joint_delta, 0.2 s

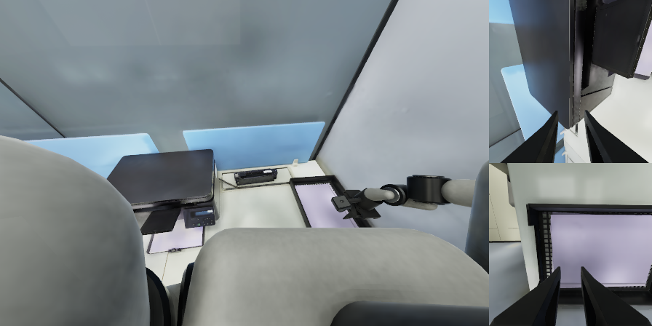R joints -51 96 -83 -120 -6 3 -42, 286 -323 179, -1 17 -99, 99 11 0, 25. L joints -80 131 -114 -121 -21 -8 1, 222 439 314, 72 10 -69, -68 -10 -73, 32. Torso joints 709. Base. Camera 62 62 692, 69 0 -72, 0 -100 0

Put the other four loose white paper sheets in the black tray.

R448515503434520552443501 L500500500500500500500499
